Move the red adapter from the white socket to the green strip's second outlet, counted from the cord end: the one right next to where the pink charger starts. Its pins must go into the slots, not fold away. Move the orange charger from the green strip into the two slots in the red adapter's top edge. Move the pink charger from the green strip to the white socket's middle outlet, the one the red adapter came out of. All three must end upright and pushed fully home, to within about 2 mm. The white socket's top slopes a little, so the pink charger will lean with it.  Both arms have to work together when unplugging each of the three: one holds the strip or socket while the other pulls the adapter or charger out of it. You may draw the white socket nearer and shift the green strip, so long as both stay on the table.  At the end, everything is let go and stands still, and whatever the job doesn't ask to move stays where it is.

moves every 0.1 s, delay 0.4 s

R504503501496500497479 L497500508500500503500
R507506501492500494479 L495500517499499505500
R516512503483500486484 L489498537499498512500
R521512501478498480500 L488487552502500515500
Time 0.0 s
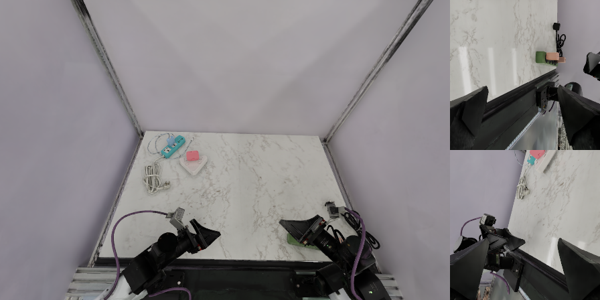C551 R557661302439512578546586523085 L495687297570536562549413496086

R525512499474495476500 L489474565506503516500
R525519495470492474500 L491469571509506517500
R525525490468491473500 L491471573510507518500
R527525489467491473500 L489474573509507520500
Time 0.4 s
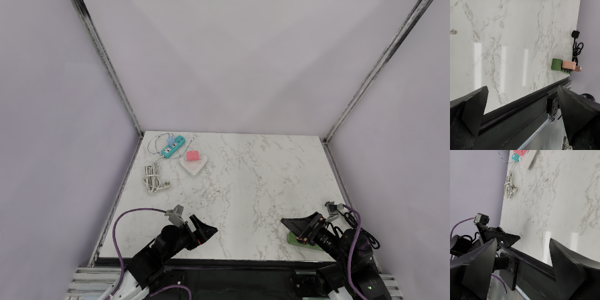C551 R560665304442523578550585513064 L491693302562548562557418506086

R531525489468493472500 L485476575509505522500
R536523492468496470500 L481481574506504524500
R538522493469497469500 L476487572504501526500
R540521493468497468500 L473491570502500527500
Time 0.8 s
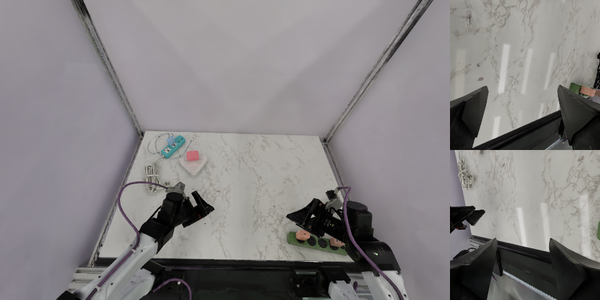C551 R569669307452558565568572487064 L486693321548564559572432515086

R538517493470497470500 L470493569501499528500
R536514493472497472500 L469493568500498528500
R529508492478497478500 L468492568499497528500
R523502491484498482500 L467492567498497529500
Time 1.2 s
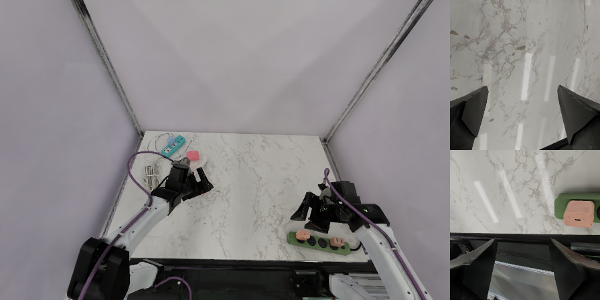C551 R578679308470590532585540467064 L483688348535572561586450510086

R516496491491498489500 L467492561497497527500
R510492492496498493500 L467493555497497526500
R506491493498499496500 L471494537497497521500
R504491495498499497500 L476494523497498517500
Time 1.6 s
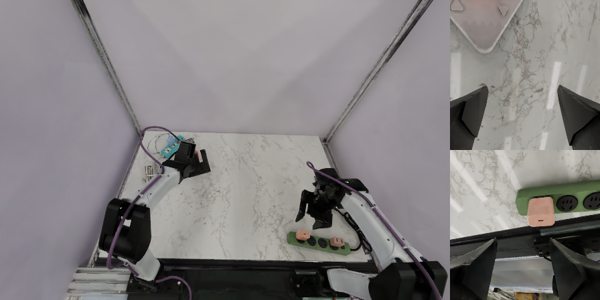C551 R587686308491600504592510462064 L477688371516578561595472512086

R503491495499499497500 L481493508498499512500
R503491496 L486491502499499508500
R502493496 L489490501500499505500
R502496497 L491490502501499504500
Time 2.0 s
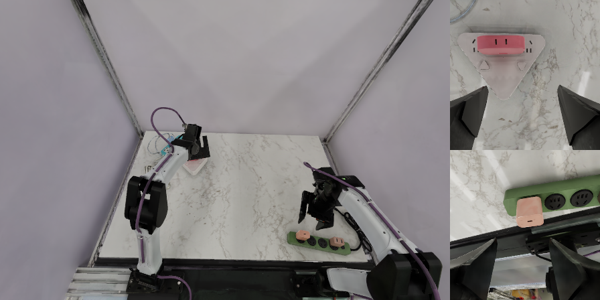C551 R589687307497600500593503462064 L472688390498580560599492514086

R501497498 L493489504502500503500
R500498499 L493489504502500503500
L494490504
L496493502
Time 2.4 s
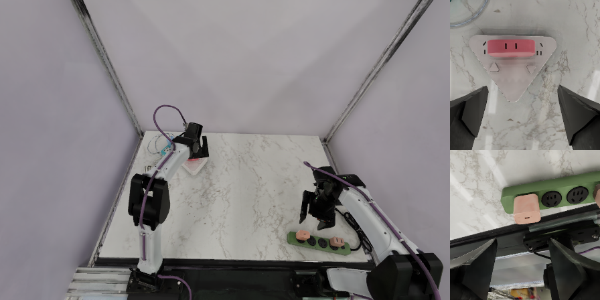C551 R590685307499600499593500463064 L470689390493582557599498515086

L498497501
hold
hold
hold
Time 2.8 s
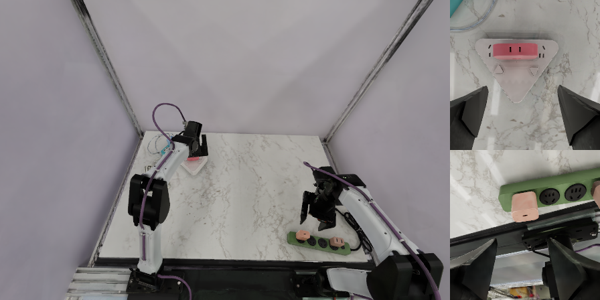C551 R590685306500600498593499463064 L468686391491580559599500515086

hold
hold
L499503503498500499500
L497507507496501499500
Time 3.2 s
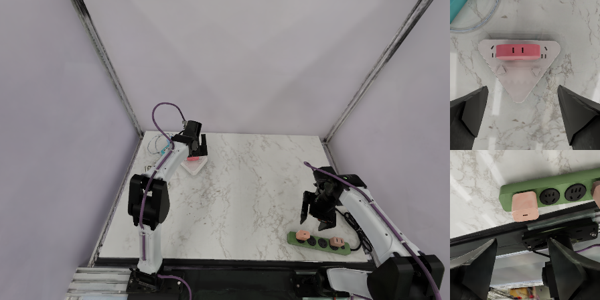C551 R590684306500600498593500463064 L468686391490580559599501515086

L493515512491501498500
L491524513487502497500
L492533511486503497500
L495538506487504497500
L500539503490504498500
L503536506494503498500
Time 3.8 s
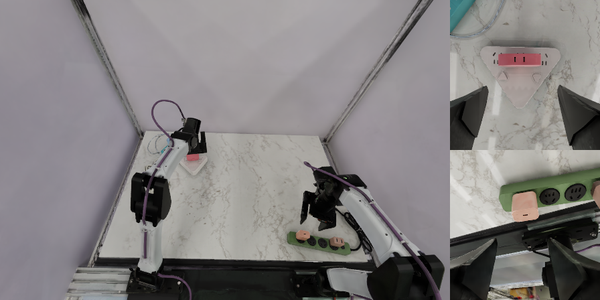C551 R590684306500600498593500463064 L467685394490581558599501515086

L505529507497503497500
L504522508499502497500
L504512508501502497500
L504504508503501497500
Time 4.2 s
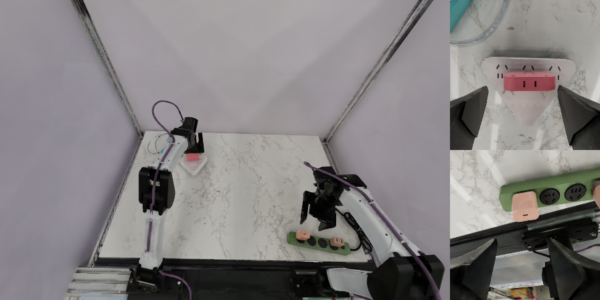C551 R590684306500600498593500463064 L463697400490587549599503515086

L504501508503501497500
L505500507503501497500
L505501505502501497500
L504501505502501497500
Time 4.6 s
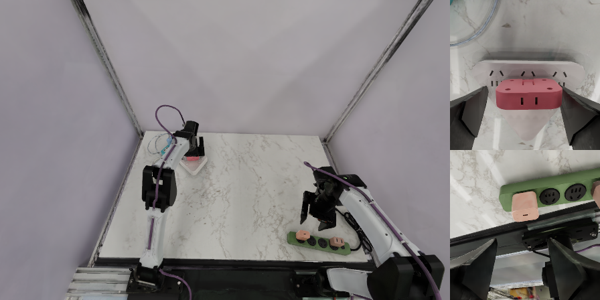C551 R590684306500600498593500463064 L463703400491589545599503514086

L504501504
L502502502
L501502501
L501503499
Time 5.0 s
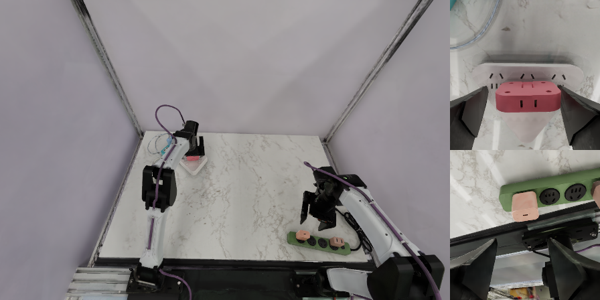C551 R590684306500600498593500463064 L463703401491588546599503514086

L500503498
L499503498
L499503498
L499503498
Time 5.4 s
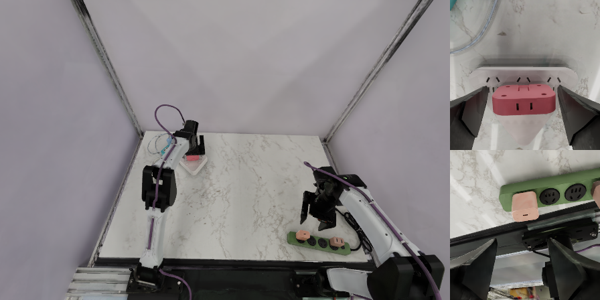C551 R590684306500600498593500463064 L464703402493587548599500513086

L500503498
L499503498
L500503498
L500502498
L500502498
L500502498
L500502498499500500460
L500501499499500500460
L500500499500500500460
L500500499499500501460
L500500499499500501460
L500500499500500501460
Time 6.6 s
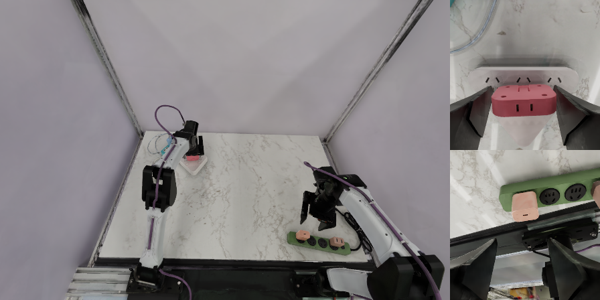C551 R590684306500600498593500463064 L464703402494588548599500513070

L507499495500501501490
L514499490500502501490
L530498479499506501490
L543497469499509501490
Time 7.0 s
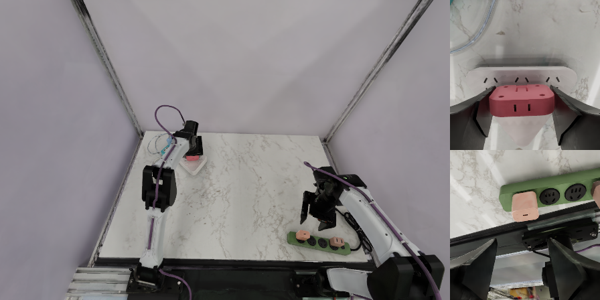C551 R590684306500600498593500463064 L464704402494588548599500513065

L557497461498514500490
L564497457498518499490
L563497460498521498490
L558496463499523498490
L555496466499524498490
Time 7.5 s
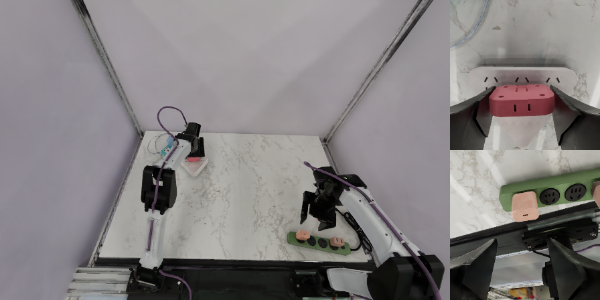C551 R590684306500600498593500463064 L466703400493587549599502512065

L555496465499526498490
L557496464498527497490
L558496462498529497490
L557495462498530497490
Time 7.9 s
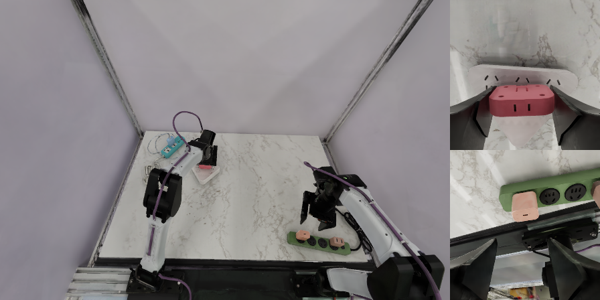C551 R590684306500600498593500463064 L482704389500587549600503495065

L555495462498531497490
L554495461498531497490
L553495461498531497490
L553495461498531497490
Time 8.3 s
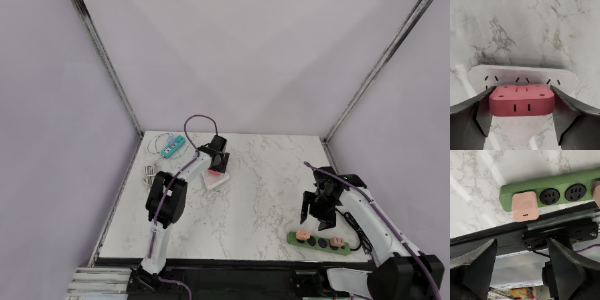C551 R590684306500600498593500463064 L496704381509588547597504474065

L553495460498531497490
L553495459498531497490
L552495460498530497490
L552495461498530498490
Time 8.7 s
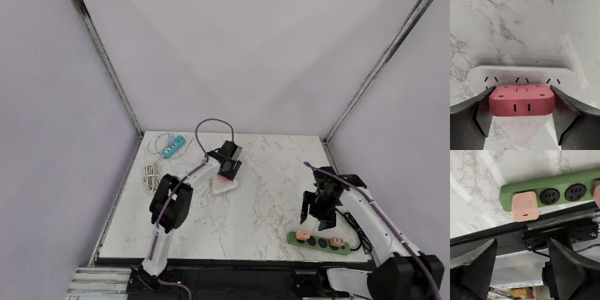C551 R590684306500600498593500463064 L510704372522588542585504448065

L552495462498529498490
L553495464499529498490
L553496464499529498490
L550496465499528498490
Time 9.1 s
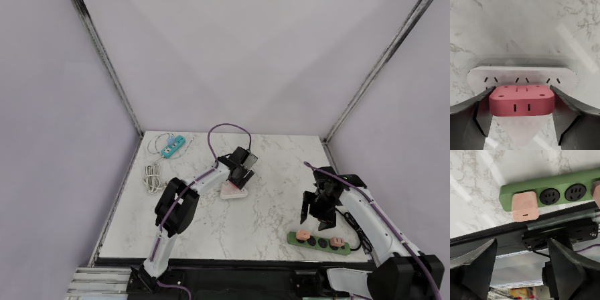C551 R590684306500600498593500463064 L524704362533588534569502427065

L548496465498527498490
L538496471498522498490
L529496475498518498490
L517496481498512499490
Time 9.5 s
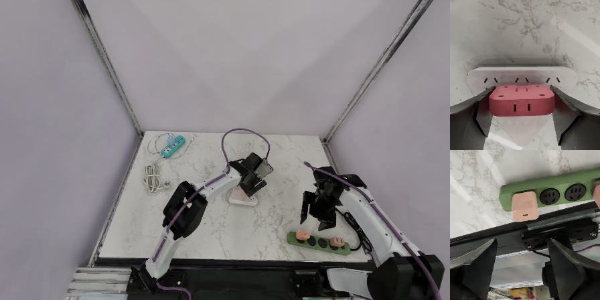C551 R590684306500600498593500463064 L538704353540588524549502413065

L511496486498508499490
L509496489498506499490
L509496489498505498490
L509496489498505498490
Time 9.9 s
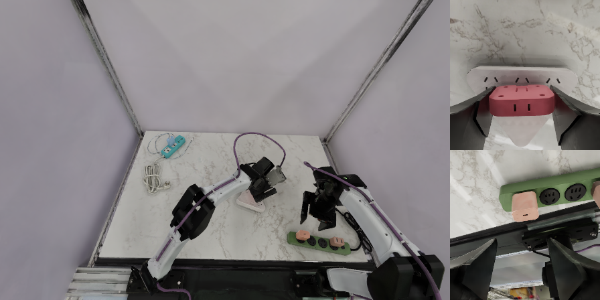C551 R590684306500600498593500463064 L547704347544588517532502405065

L509496489498505498490
L508496490498504498490
L507496492498503499490
L505496497
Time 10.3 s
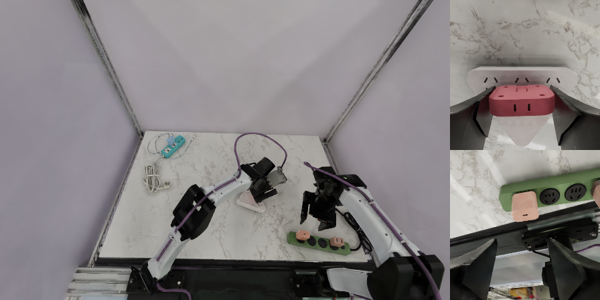C551 R590684306500600498593500463064 L548704347544588516530502405065

L502496502
L500497504
L499497505
L499497505
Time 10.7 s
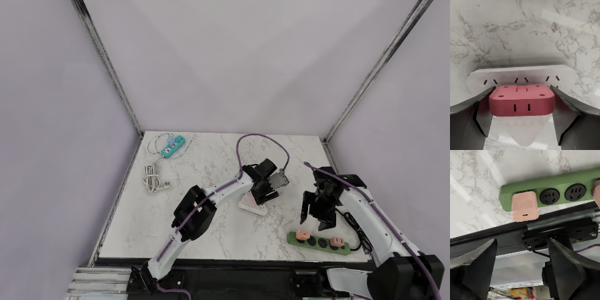C551 R590684306500600498593500463064 L550704343545588511526499404065

L499497505
L499497504
L500497504
L501497503
L501497503
L501497502
L501497502502500499521
L501497502502500499521
L501497502502500499520
L500498502
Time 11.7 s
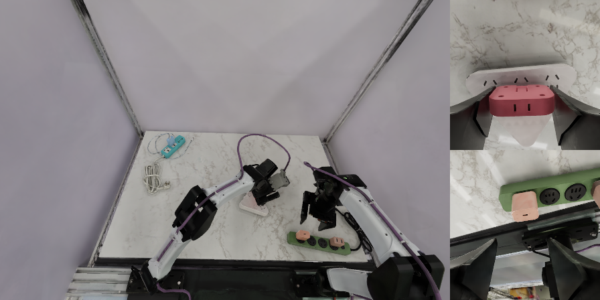C551 R590684306500600498593500463064 L550704343545589511526498403065

L499498501
L498499501
L498499500
L494490498
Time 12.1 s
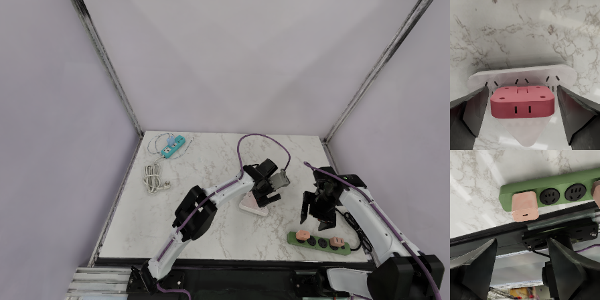C551 R590684306500600498593500463064 L550704343546588511526499403084

L491481496
L485465493
L479451489499500500500
L480456482499503495500
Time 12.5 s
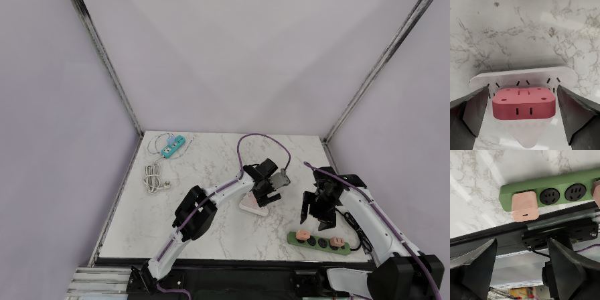C551 R590684306500600498593500463064 L551703344547588512526499403084

L483465477499506490500
L489483465498511481500
L500494459498515473500
L509497456500518466500
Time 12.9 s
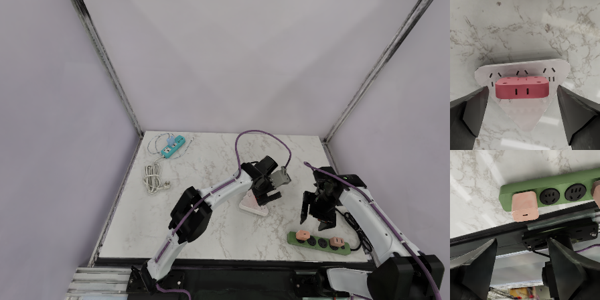C551 R590684306500600498593500463064 L550697343548587513525500403084

L517491459502520460500
L522483461504521456500
L523478462505521454500
L525479462505520455500
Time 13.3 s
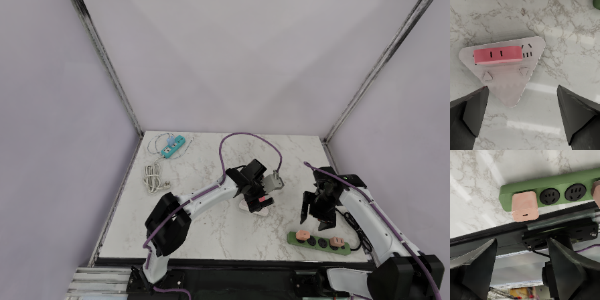C551 R590684306500600498593500463064 L542689333557582509519497402084

L527480462504520457500
R500504498500498500500 L539488468502516462493
R499509496500495500500 L549495473501513468493
R498515493500492500500 L556510478499509476495
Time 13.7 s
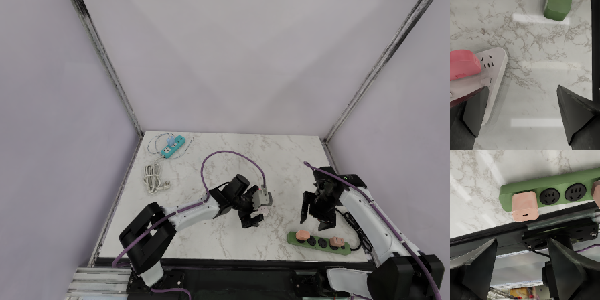C551 R590684306500600498593500463064 L541692319580559497502493400084

R498517492502489500500 L555521479497506482500
R498518493503488500500 L547520486497503487500
R498517494504488500500 L543514495499501489500
R498514497504489500500 L534508500500499492500
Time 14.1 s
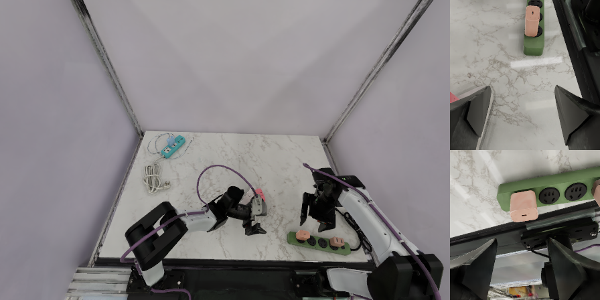C551 R590686305500600496593499464064 L551692310596526486486499401078

R499511499504491500500 L527508500500499494500
R500506502504494500500 L516508499498499497500
R500502504504496500500 L510508498
R501499504503497500500 L506507499497499500500
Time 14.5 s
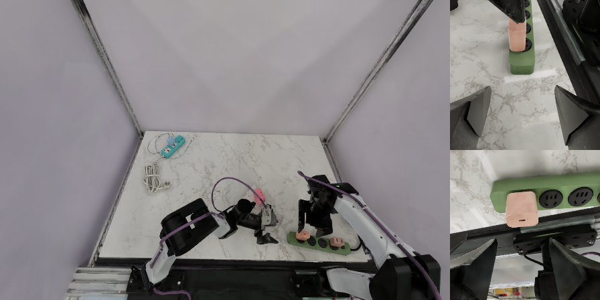C551 R589693300500600495597499474064 L563701304597516481481499402078

R501498503503498500500 L506507499
R501498502 L505508498497500501500
R501498502 L505508497497500501500
L504508497497500501500
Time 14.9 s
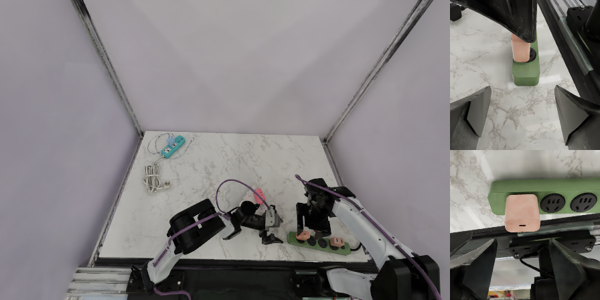C551 R588695300500600496598499479064 L567701304597513482481501402078

L503506498
L501503499
hold
hold
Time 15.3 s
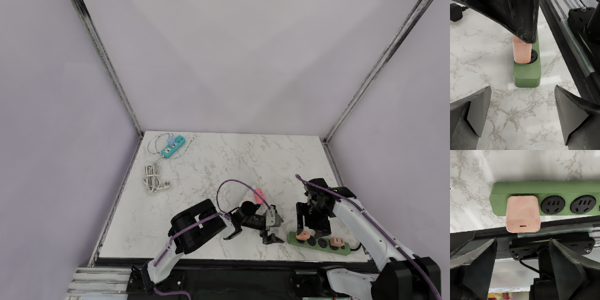C551 R588695300500600498598500480064 L568702304598513482482500402078

hold
hold
hold
R500506501 L506503499
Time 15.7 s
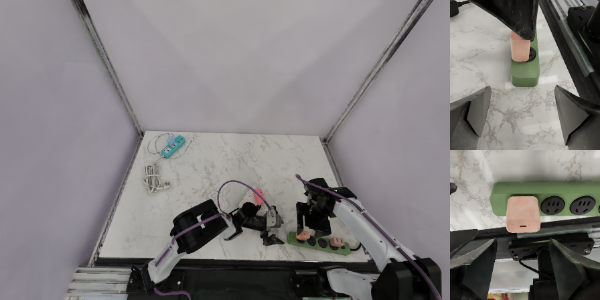C551 R588695300500600499598500481064 L569703304597513482482498402078

R500512502 L512505498
R500522502 L522511495
R500529503 L528516492500501500500
R499528504 L530520492
R499524505 L528521493
R499514506 L521518497
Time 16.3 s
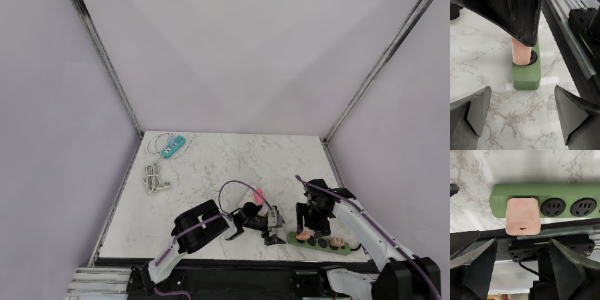C551 R588697300500600499598500481064 L571703304598512482482499402078

R499508506 L515514499
R500504504 L507508501
R500504502 L503504501
R500504500
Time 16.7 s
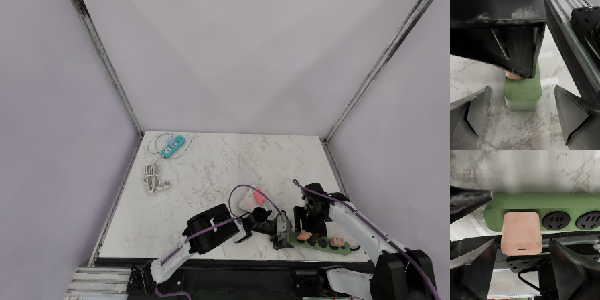C551 R588703299500600498598500481064 L579709301597512480480500402078

R500504499
R500503499
hold
hold
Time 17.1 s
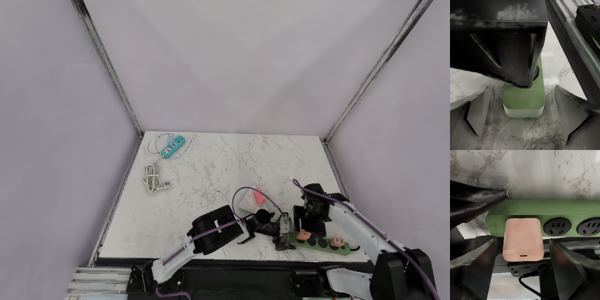C551 R588704301500600501598501481064 L583712300597512481481499402078

hold
hold
R500500500501500500460 L500501500500500501460
R500500500501500500460 L500501500500500501460
